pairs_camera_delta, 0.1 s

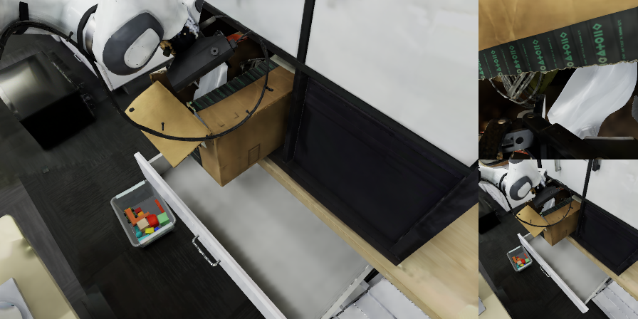R -63 -201 787, 31 24 92, -85 50 16, 88. Camera 815, -3 -57 -82

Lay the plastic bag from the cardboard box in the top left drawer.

position x=+14 y=-1 z=+34 rotation rx=-0.8 ry=-0.4 rz=+0.8 grip=+1
